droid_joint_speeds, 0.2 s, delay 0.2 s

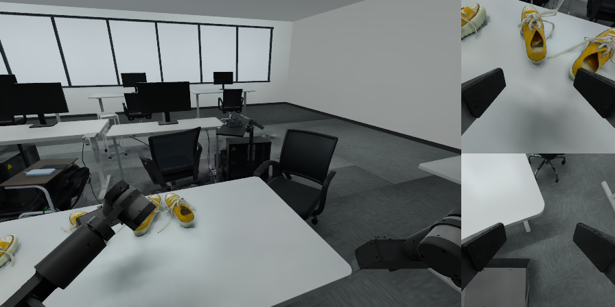R joints 144 -78 60 99 23 -113 -147, 570 -385 126, 50 0 -87, 0 -100 0, 86. L joints -141 -103 116 -58 28 95 -68, 715 406 133, 46 48 -75, 72 -70 0, 86. Torso joints 503. Base. Head 0 23. Camera 138 1 629, 93 0 -38, 0 -100 0

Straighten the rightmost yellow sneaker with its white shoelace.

[0.00, 0.00, 0.00, 0.00, 0.00, 0.00, 0.00, 0.00, 0.00, 0.00, 0.00, 0.00, 0.00, 0.00, 0.00, 0.00, 0.000, 0.042, -0.024, -0.08, 0.00, 0.00]
